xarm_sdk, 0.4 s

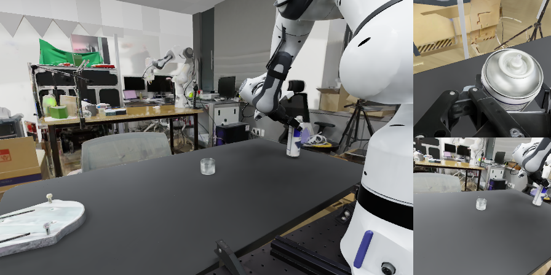R 559 -442 149, -24 -78 -57, -96 29 0, 59. Camera -125 439 358, 84 -48 -24, -49 -87 0
arm.set_servo_cartesian([558.6, -442.1, 149.3, -179.9, -55.0, -107.0])
arm.set_gripper_position(568)

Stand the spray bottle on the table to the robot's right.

arm.set_servo_cartesian([555.6, -441.1, 152.3, -180.1, -55.0, -107.4])
arm.set_gripper_position(191)
